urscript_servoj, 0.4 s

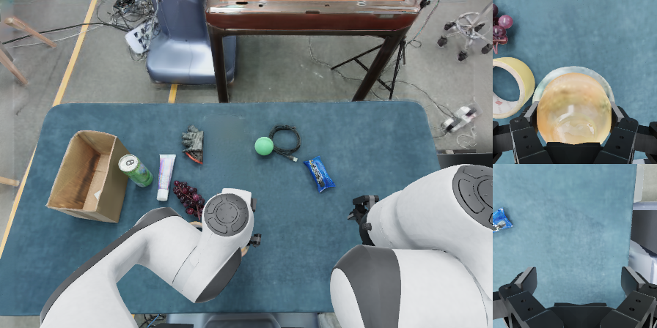R joints 0 -41 0 -154 0 114 44, 329 -252 308, 1 0 -100, -100 -2 -1, 85. L joints 10 -5 -46 -151 -5 148 -70, 347 4 130, 1 1 -100, -12 -99 -1, 62. Camera 255 -29 870, 39 0 -92, 3 -100 1
servoj([0.0079, -0.7176, -0.0008, -2.6927, -0.0061, 1.9812, 0.7665]) # right
rq_move(0) # right
servoj([0.1688, -0.0835, -0.8049, -2.6399, -0.0858, 2.5753, -1.2245]) # left
rq_move(68) # left

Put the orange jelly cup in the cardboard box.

servoj([0.2676, -0.2796, -0.6691, -2.6489, -0.2203, 2.3907, -1.3314]) # left
rq_move(189) # left
